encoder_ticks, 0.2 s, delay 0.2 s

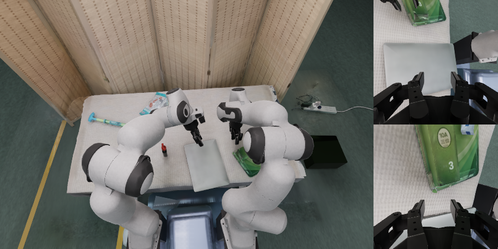R joints -26 16 24 -126 -11 115 36, 437 -276 111, -43 -5 -90, -87 -25 42, 44. L joints -26 0 0 -130 -34 116 29, 376 -59 229, -35 -39 -85, -91 -6 41, 47. Camera -146 1 1254, 52 1 -85, -2 -100 -2
1758,2228,2324,614,1927,3355,2458,44,1747,2045,2048,569,1657,3366,2378,47

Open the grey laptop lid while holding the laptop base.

1798,2255,2337,554,1948,3437,2533,0,1756,2025,2049,436,1738,3438,2360,0
